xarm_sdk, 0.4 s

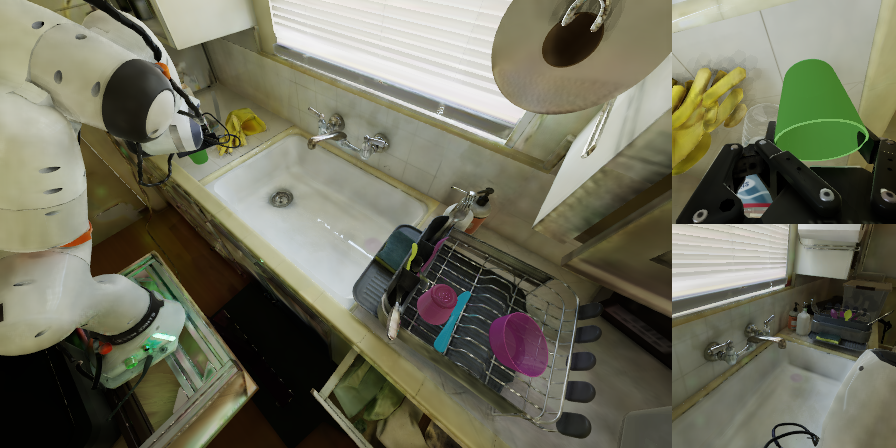R 415 462 258, 11 53 -84, -98 22 1, 77. Camera 198 -474 837, 44 40 -81, 67 -74 0
arm.set_servo_cartesian([414.9, 462.3, 258.2, 179.5, 33.1, -102.7])
arm.set_gripper_position(740)

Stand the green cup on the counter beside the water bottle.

arm.set_servo_cartesian([418.9, 469.5, 242.3, 179.9, 34.1, -102.3])
arm.set_gripper_position(353)
